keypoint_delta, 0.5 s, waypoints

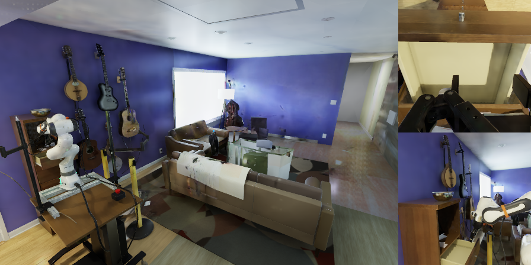R -1567 701 1918, -28 94 19, -52 2 -85, 67. Camera 1016, 0 28 96, 100 0 0

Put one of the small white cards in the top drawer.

R307574594475489517468485510
